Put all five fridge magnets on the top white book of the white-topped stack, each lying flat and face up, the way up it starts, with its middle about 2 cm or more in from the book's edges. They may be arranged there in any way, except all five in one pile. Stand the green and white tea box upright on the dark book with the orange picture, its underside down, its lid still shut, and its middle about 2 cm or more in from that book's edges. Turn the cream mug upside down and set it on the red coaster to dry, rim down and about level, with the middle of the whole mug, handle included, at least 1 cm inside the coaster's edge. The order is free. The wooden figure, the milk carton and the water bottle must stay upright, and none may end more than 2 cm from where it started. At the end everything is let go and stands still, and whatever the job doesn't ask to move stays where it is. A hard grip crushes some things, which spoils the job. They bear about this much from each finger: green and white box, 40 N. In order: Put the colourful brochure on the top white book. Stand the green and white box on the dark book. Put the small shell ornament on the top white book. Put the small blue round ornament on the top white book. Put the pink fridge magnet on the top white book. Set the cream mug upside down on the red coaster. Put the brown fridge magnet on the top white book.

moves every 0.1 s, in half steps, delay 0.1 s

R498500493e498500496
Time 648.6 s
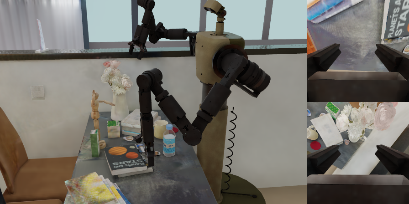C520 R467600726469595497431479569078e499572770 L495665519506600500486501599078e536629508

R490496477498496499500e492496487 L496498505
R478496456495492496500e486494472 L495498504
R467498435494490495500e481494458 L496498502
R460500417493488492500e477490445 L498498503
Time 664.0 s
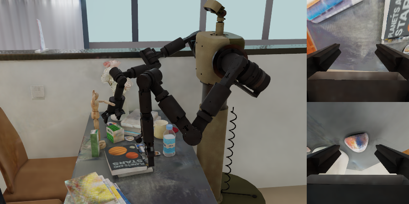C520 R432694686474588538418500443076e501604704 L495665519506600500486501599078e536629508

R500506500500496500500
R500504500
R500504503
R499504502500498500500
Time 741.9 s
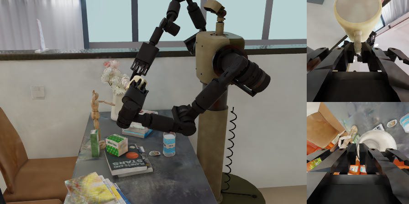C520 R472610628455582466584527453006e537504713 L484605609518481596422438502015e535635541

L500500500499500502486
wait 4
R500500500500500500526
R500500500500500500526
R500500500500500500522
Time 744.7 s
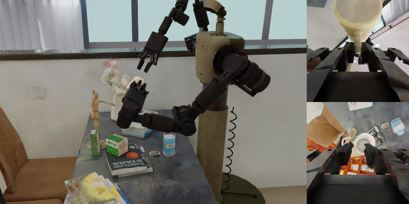C520 R483596635454582465583526451031e549497724 L484607610518483597424435503015e535635541

L513538532490504523490e499500502
L515546539488504526490e500502503
L519556545484504531490e504504505
L523562545485506536490e502504507
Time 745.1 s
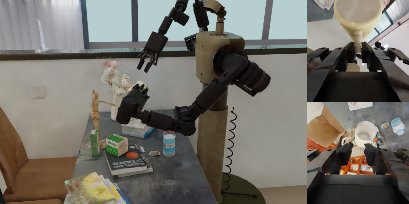C520 R483596635454582465583526451031e549497724 L488618619523498597440421513015e535635542

L526568545484510541490e501502506
L531574546483514545490e501502506
L533576545485516549490e501504508
L536580545486520552490e503504510
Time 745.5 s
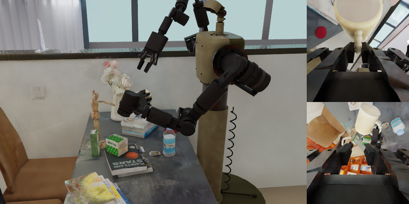C520 R483596635454582465583526451031e549497724 L494634629530518594473408527015e535636543

L539584542484522554490e503504510
L537582538488526556490e504504511
L537580533489530557490e503502512
L537578531491534558490e503504512
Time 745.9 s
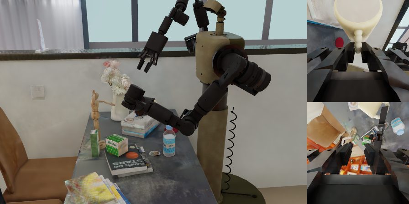C520 R483596635454582465583526451031e549497724 L502652637535541584520409536015e536636546

L537576528492536560490e503504512
L535570527494538558490e506506512
L535566524495542556490e504502515
L531560521496542555490e505504514
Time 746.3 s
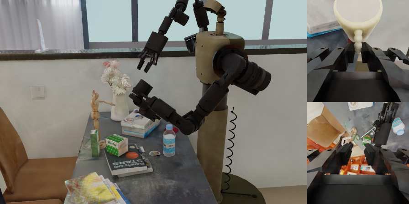C520 R483596635454582465583526451031e549497724 L510668642536561571568431526015e537637549

L525554519498542552490e505504514
L525548519500544550490e505504514
L524542518499542547490e506504512
L522536517500540543490e506504512
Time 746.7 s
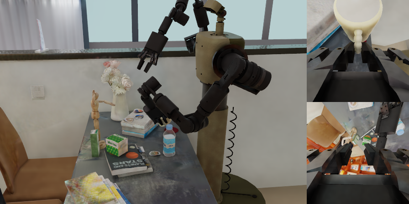C520 R483596635454582465583526451031e549497724 L515678646531575559593463498015e538638552

L518530516503538540490e506504512
L516524515502536534490e504502511
L515520514501532528490e504500511
L512516514501526526490e504502508
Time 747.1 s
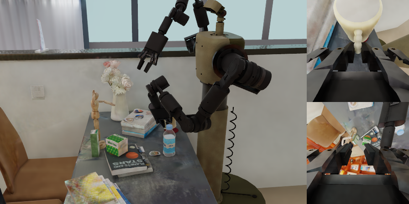C520 R483596635454582465583526451031e549497724 L519683649527581552595486473015e538638554

L510512510501520521490e505502504
L507506508502514514490e503502502
L502504504500508507490e500500503
Le502500501
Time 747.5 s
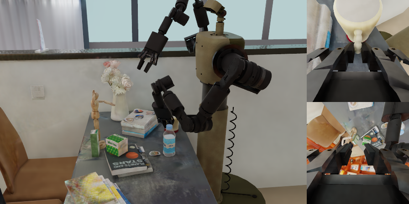C520 R483596635454582465583526451031e549497724 L521686651523584549591499459015e539638555

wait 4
L500502500
L500504500
L500504500
L500504503
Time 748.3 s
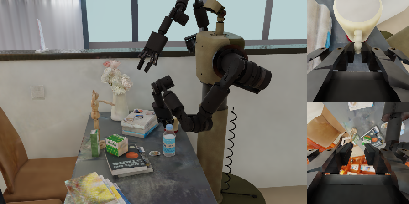C520 R483596635454582465583526451031e549497724 L520686651523584549591499459015e539638556

L499506502
L499506502
L499504502
L499504502e494498491
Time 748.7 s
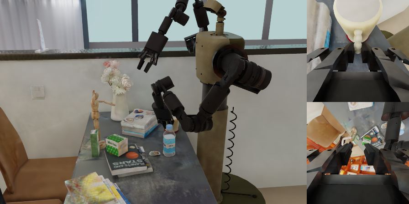C520 R483596635454582465583526451031e549497724 L520687651523584549591499459015e539638555

L499504502e494498491
hold
L500504500
L500506500
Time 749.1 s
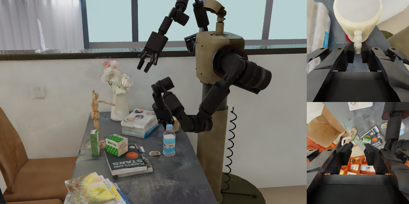C520 R483596635454582465583526451031e549497724 L521688652523584549591499458015e539638555

L500506500
L500504500
L500506500
L500506500
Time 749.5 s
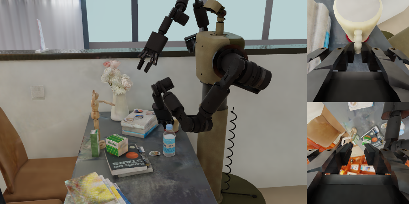C520 R483596635454582465583526451031e549497724 L521688653523583550591500459015e539638555

L498504499
L500500500
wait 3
L498502499500500500527
L498502499500500500527
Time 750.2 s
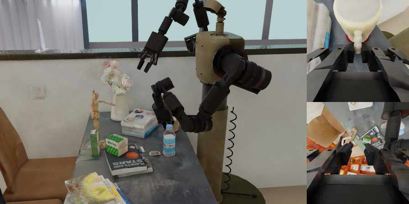C520 R483596635454582465583526451031e549497724 L521688653523583550591500459016e539638555

L500502500500500500524
L500500500500500500507
hold
hold
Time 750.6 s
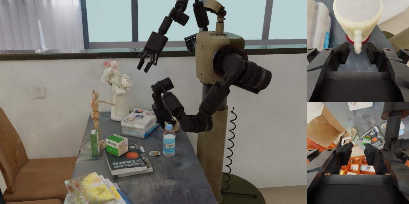C520 R483596635454582465583526451031e549497724 L521688653523583550591500459039e539638555

hold
L500478500500500500509
L500454500500500500509
L500432500500500500521
L500418500500500500517
L499414502500500500526
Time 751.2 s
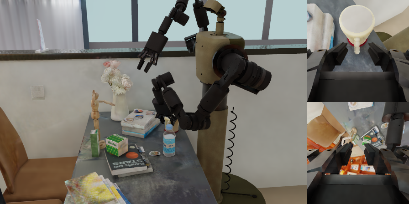C520 R483596635454582465583526451031e549497724 L521678652523584550591499459055e536635556

L499414502500500500518e458456503
L500450500502502501512e469470494
L497486498
L498502499
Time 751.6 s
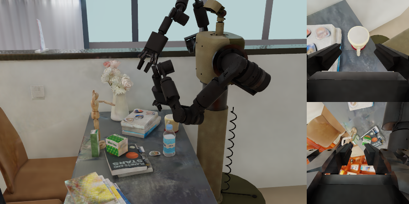C520 R483596635454582465583526451031e549497724 L520664653523583551591500459076e530628558

hold
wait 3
L498500499e500500500
L491504496499502502500e498498499
L483508489500506503500e497496498
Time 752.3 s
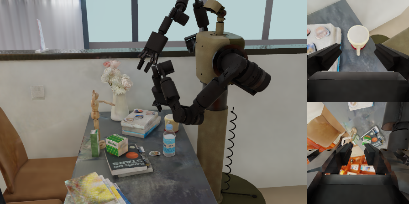C520 R483596635454582465583526451031e549497724 L520665653523583550591500458076e530628557

L475510483500510503500e495496494
L467514477501512506500e492492494
L462516474502514504500e493494492
L459518471503516502500e490492493
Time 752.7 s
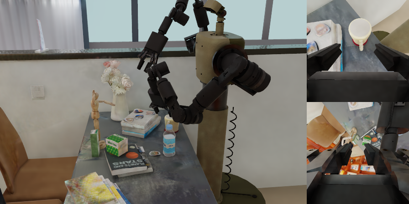C520 R483596635454582465583526451031e549497724 L513668648525584548586504449076e528627556

L460518470505518504500e490490490
L461516465506518505500e491492488
L462514464509518504500e491492488
L465514466509520504500e490490490
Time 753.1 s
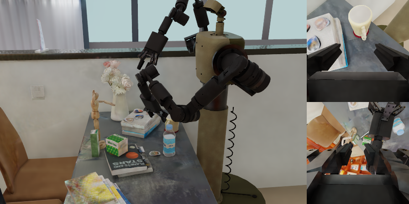C520 R483596635454582465583526451031e549497724 L505672641530582549577510437076e527625554

L470512467510520503500e489486492
L473508469513520502500e490488493
L476506472515518504500e492488491
L481504475515518504500e492490491
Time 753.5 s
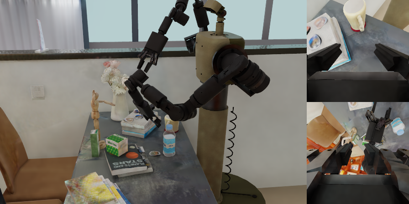C520 R483596635454582465583526451031e549497724 L500674635535579551567518427076e525623552

L485502476514516501500e492488494
L487500480514514501500e494492495
L491500486513512502500e495494494
L493498490510508503500e498496493
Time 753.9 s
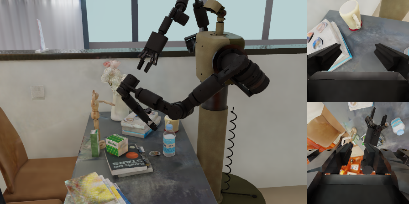C520 R483596635454582465583526451031e549497724 L496674630541573555556528422076e523621551

L494498491509506502500e498498496
L496500495504504501500e500498497
L500500500e500500497
hold
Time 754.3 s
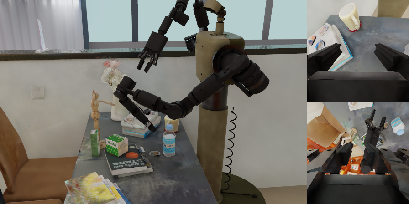C520 R483596635454582465583526451031e549497724 L496674629542571557553532421076e523620550

hold
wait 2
L513536460485514506500e501504498
L534602365453544519500e501506498
L537620292431564525500e502508497
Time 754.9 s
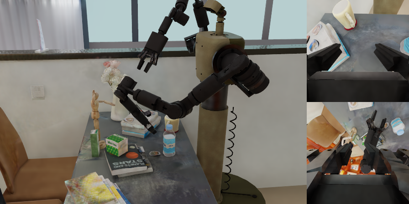C520 R483596635454582465583526451031e549497724 L498680621543578545544526414076e523620550

L517576322441552518500e503506500
L504524425475520506500e500502503
L501504486494504501500
hold
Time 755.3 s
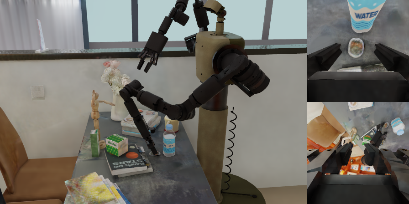C520 R483596635454582465583526451031e549497724 L501693593542591506515499401076e523621550

hold
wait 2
L502504501
L502508501
L502508501
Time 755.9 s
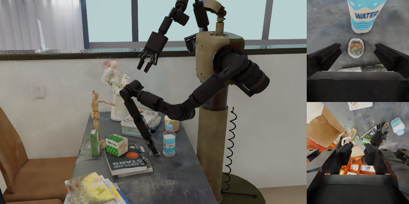C520 R483596635454582465583526451031e549497724 L501694593542591505515499401076e523621549

L503506502e491492483
L502506504e489490479
L502506501
L500506500
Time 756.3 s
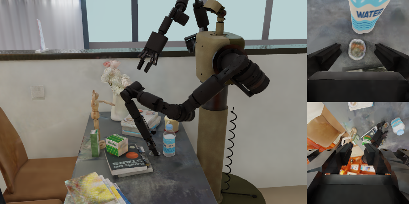C520 R483596635454582465583526451031e549497724 L502696594542590505514499401076e522620548

L502504501
L502504501e492492487
L502504501e491490486
L502504501
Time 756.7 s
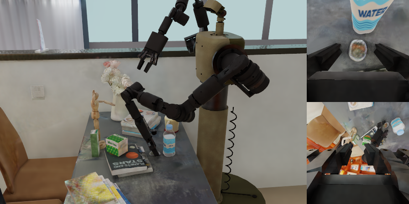C520 R483596635454582465583526451031e549497724 L503697594542590505514499401076e521620547

L502504501
L502504501
L500504503
L502504501
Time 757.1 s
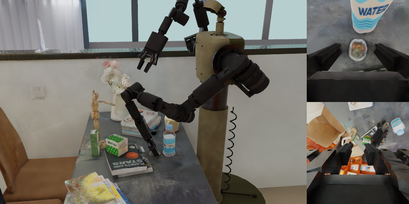C520 R483596635454582465583526451031e549497724 L503697594542590505515499401076e521619546

L502504501
L502504501
hold
hold
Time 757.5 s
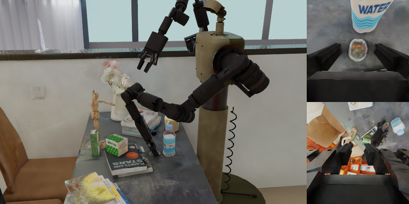C520 R483596635454582465583526451031e549497724 L503698594542590505515499401076e521619546

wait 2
L498502499
L499504502
L500506500
L500504500
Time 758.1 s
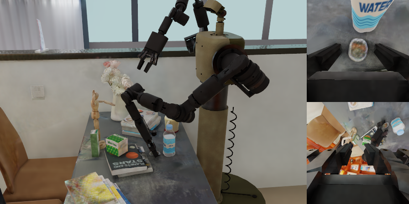C520 R483596635454582465583526451031e549497724 L503698594542591505515499401076e521620546

L500504500
L500506500
L500506500
L500504500
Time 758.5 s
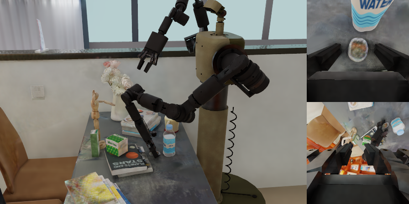C520 R483596635454582465583526451031e549497724 L503699594542591505515499401076e521620547

L500502500
L500504500
L500506500
L500500500
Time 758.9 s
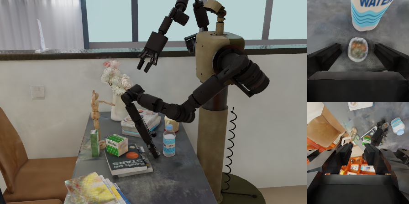C520 R483596635454582465583526451031e549497724 L503700594542591505514499401077e521620547

L500500500
hold
L500500500
L498498499
hold
L500492500500500500495
L500484500500500500495
